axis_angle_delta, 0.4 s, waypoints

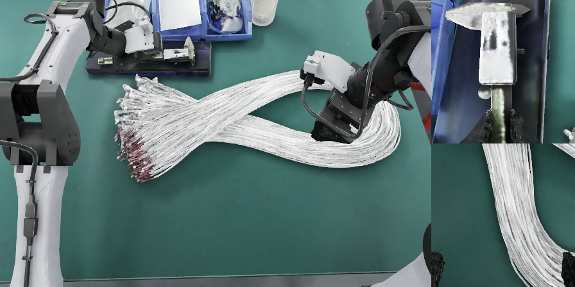R 334 -213 176, 11 27 -96, 86 -50 -5, 91. L 592 138 46, 30 -62 -73, -94 -6 -33, 16. Camera -2 -1 712, 47 -2 -88, -2 -100 1

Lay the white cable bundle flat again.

right position: 1.0 -0.1 -0.2; rotation: -0.07 -0.98 0.19 2.6; gripper: 8.9
left position: 0.0 0.1 0.1; rotation: 0.97 0.05 0.25 0.2; gripper: 0.0
